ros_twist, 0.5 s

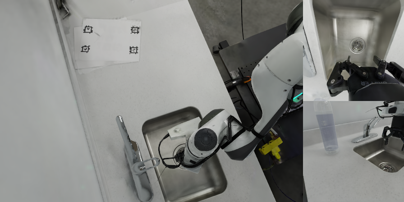R 563 127 9, 0 0 -100, -100 -1 0, 88. Camera 762 191 1193, -11 -27 -96, -93 38 0

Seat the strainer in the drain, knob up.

finished: true
